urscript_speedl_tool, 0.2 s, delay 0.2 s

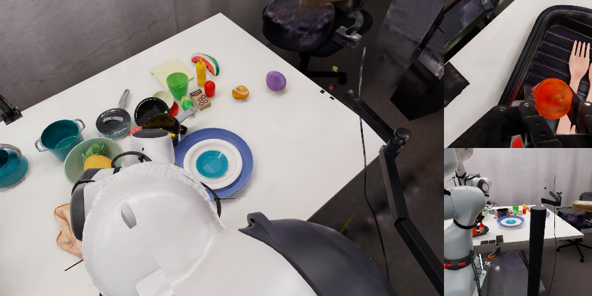R -156 776 182, -5 86 -50, -99 0 10, 33. Camera 857, -1 83 55, 100 1 0

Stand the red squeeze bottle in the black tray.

speedl(in_tool([0.000, 0.000, 0.000, 0.00, 0.00, 0.00]), a=5)
rq_move(255)
